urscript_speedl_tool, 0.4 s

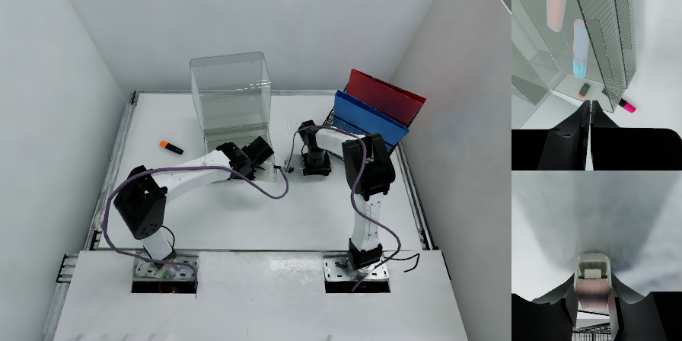R 265 954 522, 15 99 2, -10 -1 100, 26. L -79 818 464, -5 86 51, -10 50 -86, 0. Camera 965, 0 88 48, 100 0 0

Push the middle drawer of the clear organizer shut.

speedl(in_tool([0.000, 0.000, 0.000, 0.00, 0.00, 0.00]), a=5) # right
rq_move(212) # right
speedl(in_tool([-0.048, 0.078, 0.034, 0.25, -0.08, -0.22]), a=5) # left
rq_move(255) # left
